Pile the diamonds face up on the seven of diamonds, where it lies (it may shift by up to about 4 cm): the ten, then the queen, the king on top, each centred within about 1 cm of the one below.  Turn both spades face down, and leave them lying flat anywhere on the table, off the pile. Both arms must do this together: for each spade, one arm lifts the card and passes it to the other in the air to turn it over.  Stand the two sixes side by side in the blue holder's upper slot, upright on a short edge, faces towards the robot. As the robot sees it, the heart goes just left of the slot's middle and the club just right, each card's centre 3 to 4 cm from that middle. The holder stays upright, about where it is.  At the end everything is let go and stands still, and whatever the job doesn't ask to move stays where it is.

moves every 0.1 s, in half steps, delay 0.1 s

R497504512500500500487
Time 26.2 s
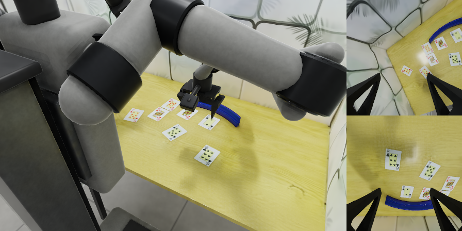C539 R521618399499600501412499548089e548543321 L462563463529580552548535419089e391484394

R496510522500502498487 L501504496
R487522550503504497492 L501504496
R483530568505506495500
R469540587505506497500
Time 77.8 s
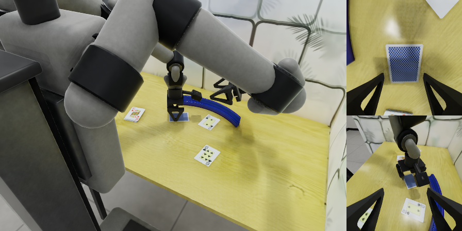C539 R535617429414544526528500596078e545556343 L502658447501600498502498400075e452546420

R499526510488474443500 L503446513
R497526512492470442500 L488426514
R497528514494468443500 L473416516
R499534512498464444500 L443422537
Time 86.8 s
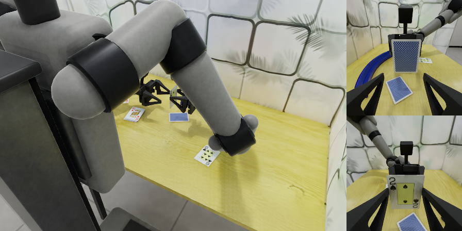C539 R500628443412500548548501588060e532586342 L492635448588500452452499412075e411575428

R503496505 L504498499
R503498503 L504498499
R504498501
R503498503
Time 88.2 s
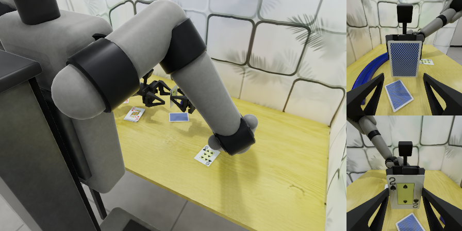C539 R500628443412499548548500588060e532586343 L496635446588501452452499412075e413574428

L518496486
L516496487
L515498491
L515500491
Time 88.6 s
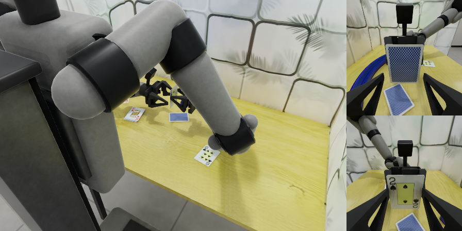C539 R500628443412499548548500588060e532586343 L499634444588501453453500412075e414574428

L515500489
L510500492
L507500496
L505500497500500500477
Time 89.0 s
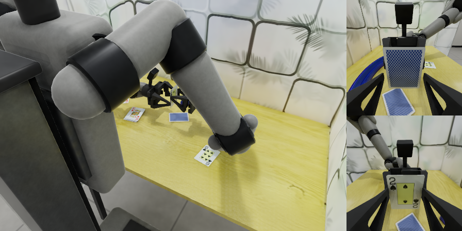C539 R500628443412499548548500588060e532586343 L502634443588500452452500412075e415574428

L503502497498500500477
L501502496498500501488
L500500498498500501494
L500502498500500502493
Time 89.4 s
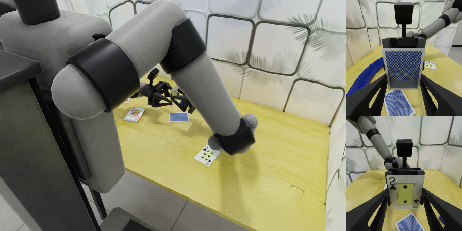C539 R501628444412499548548500588060e532586343 L502634443588500452452500412060e415574428

L499502498498500500493
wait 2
L500500500500502500504
hold
L501498502500500500490
hold
L500500500500500500504
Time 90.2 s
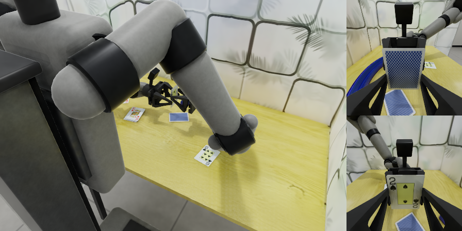C539 R501628444412499548548500588060e532586343 L502634443588501452452500412060e415574428

R499500498498500500521
R500500498498500500521
R502498499500500500514
R507502496
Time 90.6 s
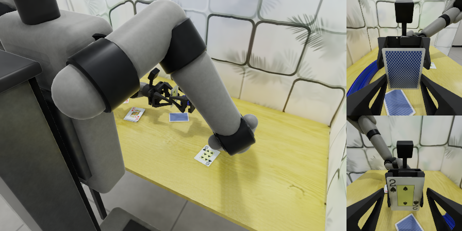C539 R500627444412499548548500588078e532586343 L502634443588501452452500412060e415574428

R516502494 L490500508
R520502487 L478500513501500502500
R543504478 L482502520512500519490
R559504472 L488506522520500536504
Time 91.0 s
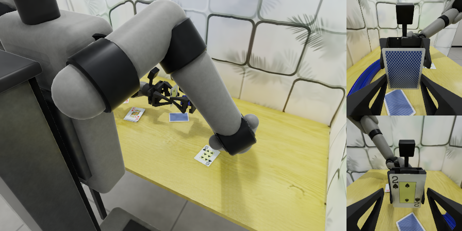C539 R502627442412499547547499588078e532586342 L501634443587503452452499413060e415571429

R556504473 L500496533529498547500
R545504476 L507490537535498550500
R524504486 L499494535536502555490
R512504493 L493498537534502554490
